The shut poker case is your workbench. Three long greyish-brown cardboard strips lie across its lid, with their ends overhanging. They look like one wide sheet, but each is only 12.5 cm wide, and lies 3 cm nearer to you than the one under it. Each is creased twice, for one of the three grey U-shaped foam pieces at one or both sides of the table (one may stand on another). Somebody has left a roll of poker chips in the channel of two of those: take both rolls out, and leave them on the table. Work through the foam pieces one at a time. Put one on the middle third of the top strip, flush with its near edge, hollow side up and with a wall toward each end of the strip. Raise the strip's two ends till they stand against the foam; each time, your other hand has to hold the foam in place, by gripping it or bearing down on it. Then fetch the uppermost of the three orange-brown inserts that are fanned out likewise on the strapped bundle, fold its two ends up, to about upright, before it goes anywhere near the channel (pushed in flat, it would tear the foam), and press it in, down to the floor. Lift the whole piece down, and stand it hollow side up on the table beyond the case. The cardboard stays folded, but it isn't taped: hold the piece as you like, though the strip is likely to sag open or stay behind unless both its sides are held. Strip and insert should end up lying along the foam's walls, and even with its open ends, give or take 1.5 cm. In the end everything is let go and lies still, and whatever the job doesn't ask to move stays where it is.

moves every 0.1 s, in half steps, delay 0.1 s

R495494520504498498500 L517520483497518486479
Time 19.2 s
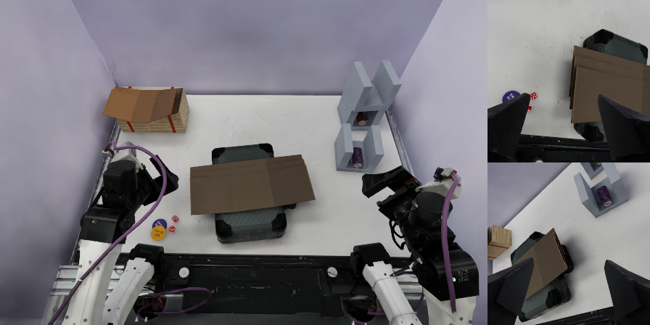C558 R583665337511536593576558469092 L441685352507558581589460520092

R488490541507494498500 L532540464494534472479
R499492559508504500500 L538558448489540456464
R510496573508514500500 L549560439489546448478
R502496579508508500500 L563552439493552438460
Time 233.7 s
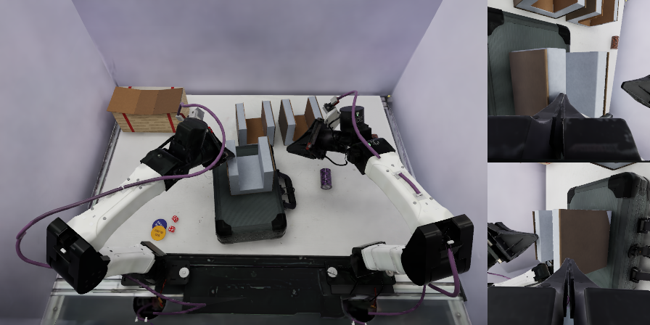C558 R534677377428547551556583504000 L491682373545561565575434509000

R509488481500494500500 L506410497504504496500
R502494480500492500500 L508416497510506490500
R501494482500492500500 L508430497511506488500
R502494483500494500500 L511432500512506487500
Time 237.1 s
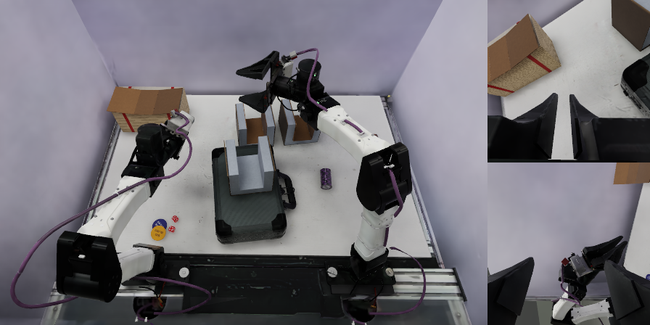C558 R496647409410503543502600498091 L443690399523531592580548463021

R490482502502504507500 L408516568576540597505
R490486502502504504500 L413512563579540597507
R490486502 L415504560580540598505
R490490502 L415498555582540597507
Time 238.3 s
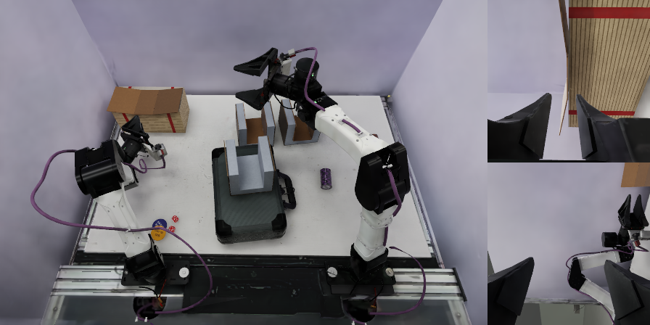C558 R495644410411500545499600499091 L407704429537497593499600503035

R500504500 L504520504494502497500
R500504500 L503520503494502497500
R500504500 L503518503494502497500
R500504500 L503516503
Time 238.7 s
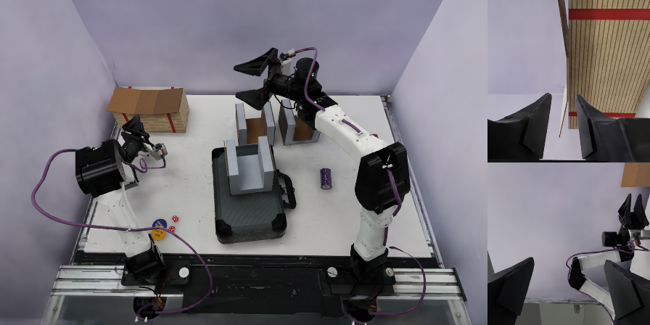C558 R495644410411500545499600499091 L407706429537498593500600502035

R500504500 L503510503
R500504500 L503506503
R500504500 L501504501
L501504501
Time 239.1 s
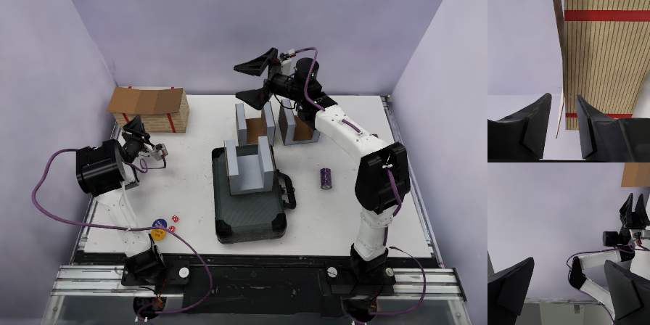C558 R495644410411500545499600499091 L408706429538498593500600502035

hold
R500504500
hold
hold
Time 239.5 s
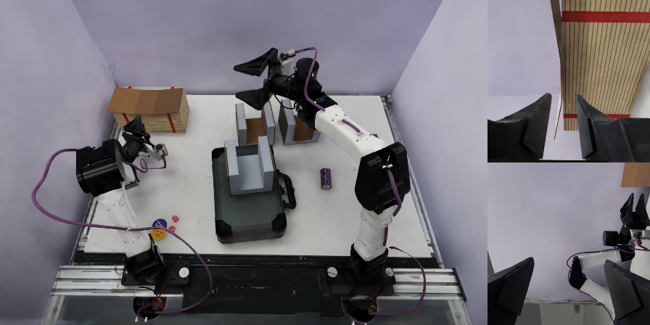C558 R495645410411500545499600499091 L408707429538499593501600501035

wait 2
L500500511499498501500
L502502521497498500500
L502502530
L501504534
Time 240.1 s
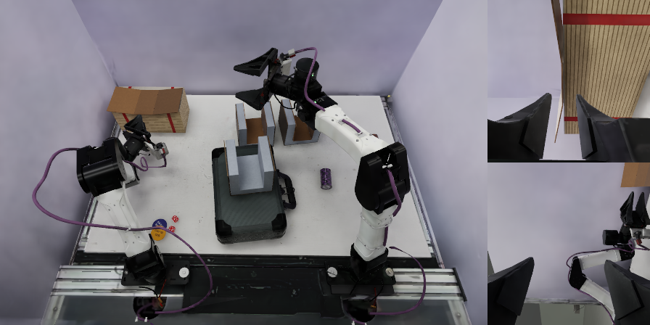C558 R495645410411500545499600499091 L409706432539499592500600501035

L497508533497496500494
L494508533499496501494
L492506523500496500495
L490506513
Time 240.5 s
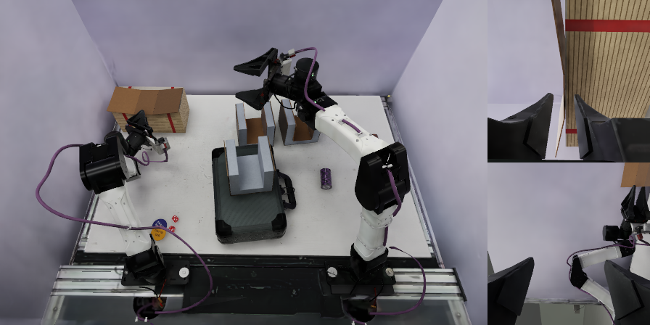C558 R495645410411500545499600499091 L410706437540499591500600501030

L490508505
L490506502
L490504502
L492504500
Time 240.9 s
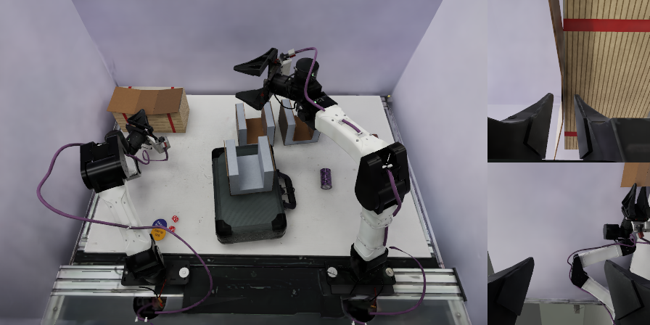C558 R495645410411500545499600499091 L410706437540499592501600501030

L494502500
L496500502
L497500500
L499500499500500500470
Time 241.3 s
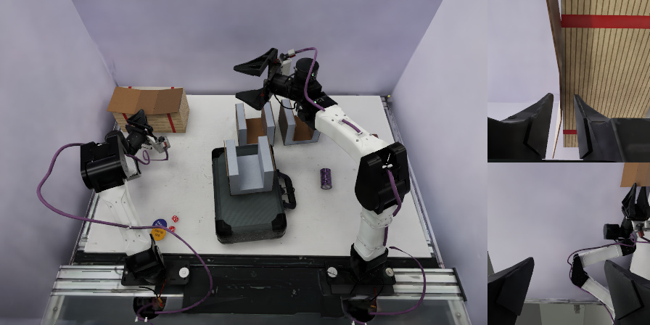C558 R495645410411500545499600498091 L409707437538499592501600501030

L500500500500500500470
L501498499500500500480
L503506500
L501504499
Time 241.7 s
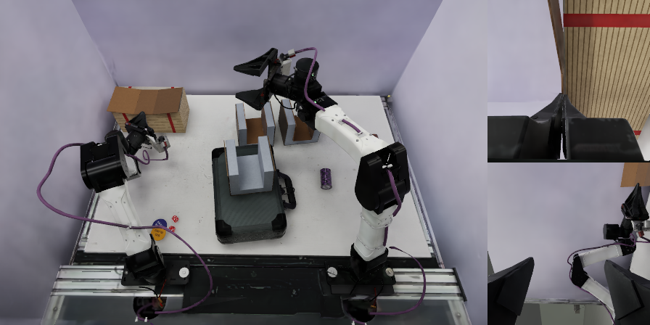C558 R495645410411500545499600498091 L409706437538498592500600502001

L501504499
L500504497
L500504497
L499504499
L501504499
L501504499
L501504499
L501504499
L501504499
L500504497
L500504500
L501504499
L501504499
L500504497
L500488489493500496499
L501474479487500490499
L515442461484502476499
L530414451483504465499
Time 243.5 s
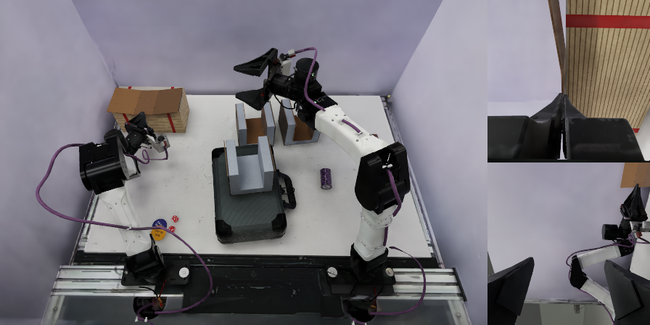C558 R495645410411500545499600498091 L409704435538502593504600496002

L547382442486506454499
L553352438492506448499
L562342440498508441499
L564348445501510435499
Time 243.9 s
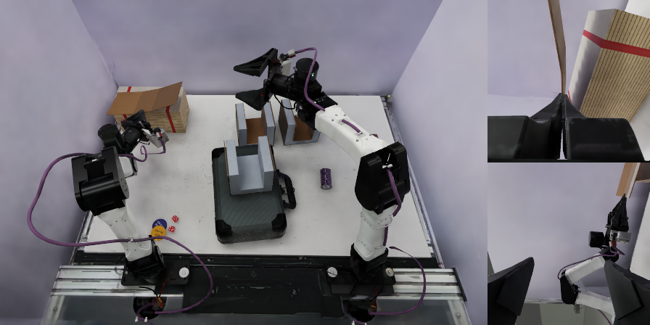C558 R495645410411500545499600498091 L416687426539501592526596488002

L558380456498510424499
L553406465492512415499
L549426472488512406499
L546428475490512400499
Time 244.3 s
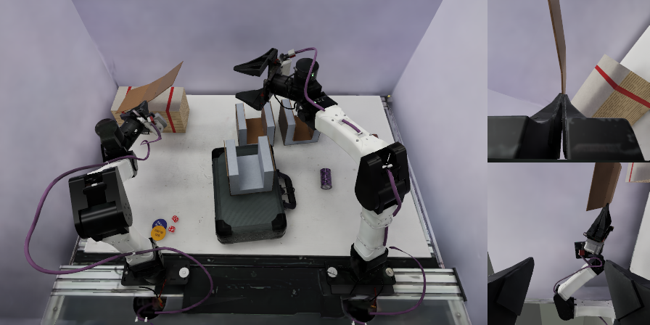C558 R495645410411500545499600498091 L424674420541491591559578481002

L545426476492512396499
L545420476494512395499
R496502504 L545414476496512394499
R490504510501502501500 L546410475499512394499
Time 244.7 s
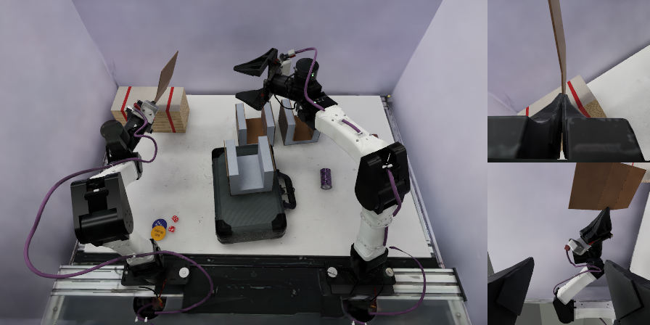C558 R495645410411500545499600498091 L431671418538484591588536470002

R458518524 L545408473500510392499
R427526533 L543412475498510391499
R401526538506504503500 L540412475497508393499
R389514536509504503500 L538412475497508393499
